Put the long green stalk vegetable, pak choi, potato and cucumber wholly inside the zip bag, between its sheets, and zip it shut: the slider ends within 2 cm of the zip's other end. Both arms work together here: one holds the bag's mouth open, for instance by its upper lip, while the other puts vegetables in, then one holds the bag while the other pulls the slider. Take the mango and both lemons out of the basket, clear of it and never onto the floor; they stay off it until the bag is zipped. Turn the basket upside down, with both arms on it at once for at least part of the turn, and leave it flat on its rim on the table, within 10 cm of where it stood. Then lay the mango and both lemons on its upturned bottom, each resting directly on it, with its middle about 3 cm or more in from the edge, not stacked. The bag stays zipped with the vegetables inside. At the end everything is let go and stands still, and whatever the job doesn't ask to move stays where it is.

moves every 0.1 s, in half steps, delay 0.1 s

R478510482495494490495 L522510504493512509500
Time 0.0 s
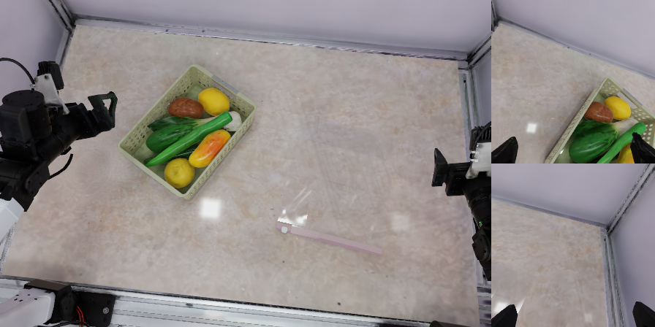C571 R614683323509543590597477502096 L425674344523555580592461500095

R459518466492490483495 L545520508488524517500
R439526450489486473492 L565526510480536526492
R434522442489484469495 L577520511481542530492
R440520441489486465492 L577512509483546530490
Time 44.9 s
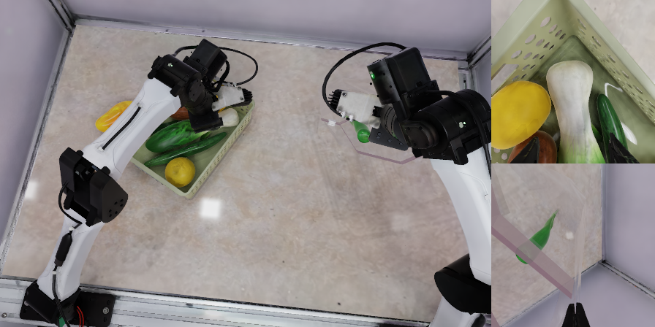C571 R566658332517583553522444580001 L481712354520597513523508403058

L493536507
L492536505496498502500
L497524508496498502500
L499526506494496503500
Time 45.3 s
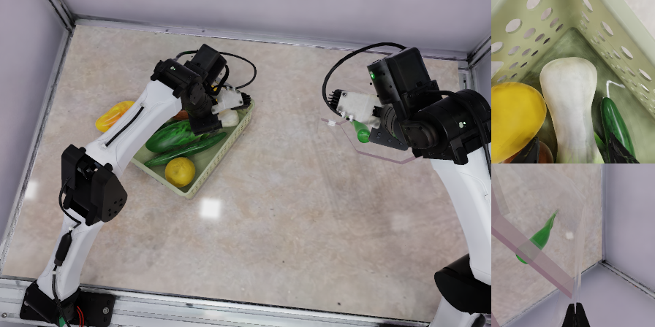C571 R566658332517583553522444580001 L481717354519597512524507403058

L498528502494496505500
L491532495491496507500
L489532493491496507500
L491532495491494507500
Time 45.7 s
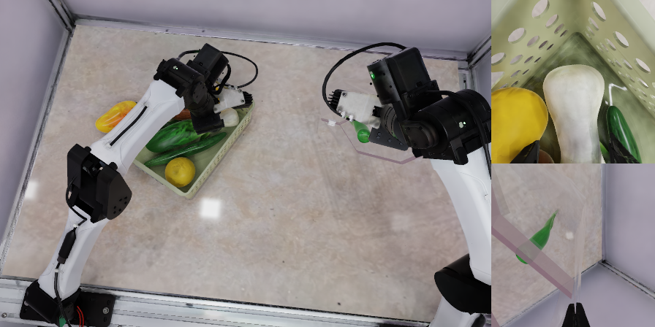C571 R566658332517583553522444580001 L482720355519598511524506403058

L489534493489494509500
L489534495489492509500
L489530493491492507500
L487526491491492507460
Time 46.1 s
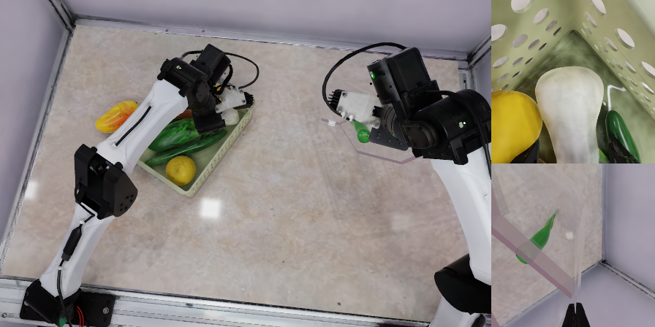C571 R566658332517583553522444580001 L482722356518598509524505403058

L487518491493494507460
L487516491495494507460
L489516491495496507462
L489516491495496507462
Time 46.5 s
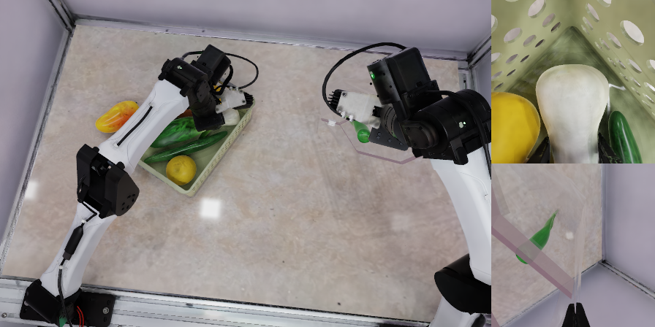C571 R566658332517583553522444580001 L482723356517598508525504403039

L489516491495496507462
L489516491495498507490
L489514491495498507490
L489514491495498507490
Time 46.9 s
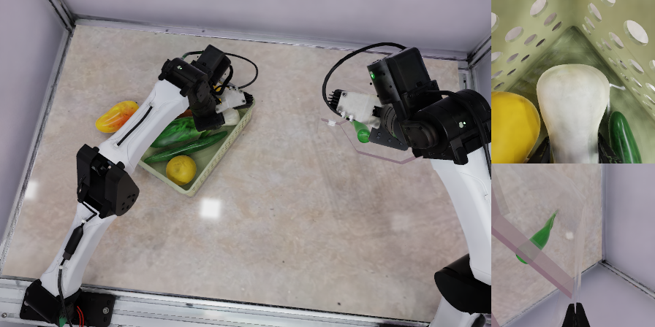C571 R566658332517583553522444580001 L482723356517598508526504404038

L489514491495500507490
L489514491494500505490
L491514491494500505490
L491514491494500505490
L493512491494500505490
L493512491
L493512493
L493510493
L495510492
L495510492
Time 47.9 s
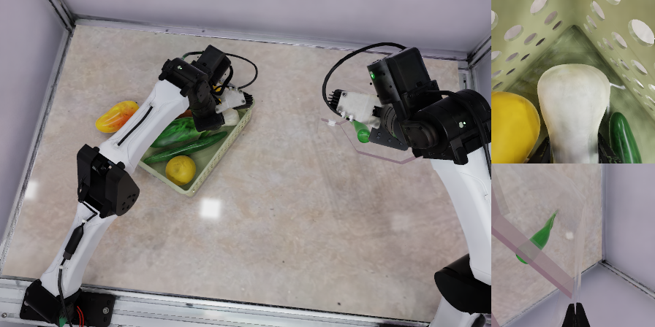C571 R566658332517583553522444580001 L482723356517598508527503404038

L495510492
L495510492
L495510492
L495510492
L495510492
R497512492496500500500 L497480492502504498490
R492524483494500503500 L501450492509506491490
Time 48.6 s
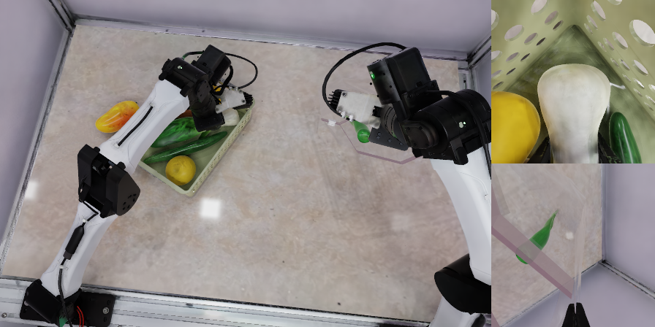C571 R566658332517583553522444580001 L482723356517598508527503404038

R490534475492502503500 L505422491515508487490
R492518479496502504500 L508422497517506486490
R486502477501502510500 L521394514524508480490
R479498474503502512500 L533366525532510473490
